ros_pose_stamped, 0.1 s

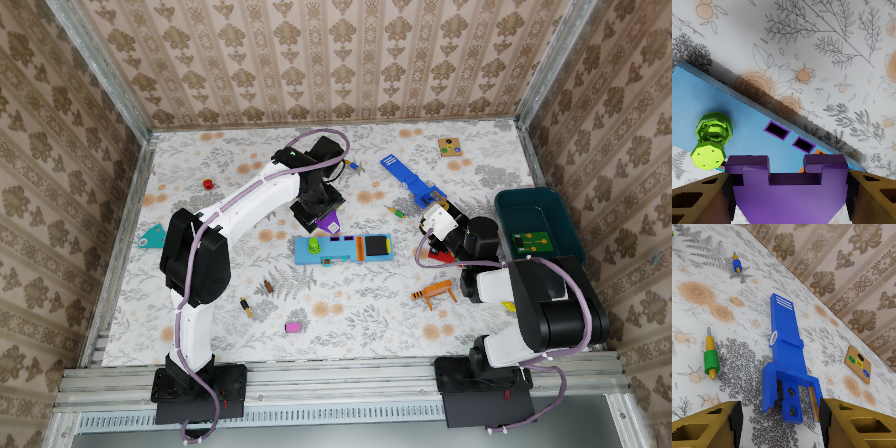R 357 -236 105, 89 33 -31, 45 -70 55, 41. L 350 27 120, 15 -16 -98, 62 -76 22, 55. Camera -138 -9 939, 49 1 -87, -3 -100 -2
right_pose: {position: {x: 0.3570, y: -0.2360, z: 0.1052}, orientation: {x: 0.714, y: 0.378, z: 0.584, w: 0.078}}
right_gripper: {position: 0.0409}
left_pose: {position: {x: 0.3499, y: 0.0265, z: 0.1202}, orientation: {x: 0.936, y: 0.335, z: 0.044, w: 0.101}}
left_gripper: {position: 0.0552}

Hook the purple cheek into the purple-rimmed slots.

right_pose: {position: {x: 0.3468, y: -0.2206, z: 0.1158}, orientation: {x: 0.656, y: 0.444, z: 0.603, w: 0.098}}
right_gripper: {position: 0.0403}
left_pose: {position: {x: 0.3549, y: -0.0090, z: 0.1375}, orientation: {x: 0.939, y: 0.314, z: 0.063, w: 0.121}}
left_gripper: {position: 0.0425}
